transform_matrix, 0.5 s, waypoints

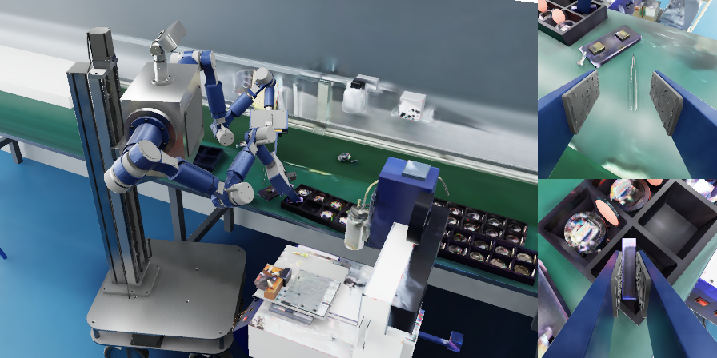R 418 83 93, 49 12 -86, 24 -97 1, 12. L 297 316 136, 6 -76 -64, -100 -8 0, 50. Camera 496 -1560 1296, -9 82 -56, 99 10 0
right matrix: 0.835 0.245 0.493 0.418 0.214 -0.970 0.119 0.083 0.507 0.006 -0.862 0.093; gripper: 0.012
left matrix: 0.053 -0.997 0.057 0.297 -0.641 -0.078 -0.763 0.316 0.765 0.004 -0.643 0.136; gripper: 0.050

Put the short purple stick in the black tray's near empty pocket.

right matrix: 0.841 0.247 0.482 0.417 0.215 -0.969 0.120 0.083 0.497 0.003 -0.868 0.078; gripper: 0.025
left matrix: 0.054 -0.997 0.051 0.296 -0.642 -0.074 -0.763 0.315 0.765 0.009 -0.644 0.135
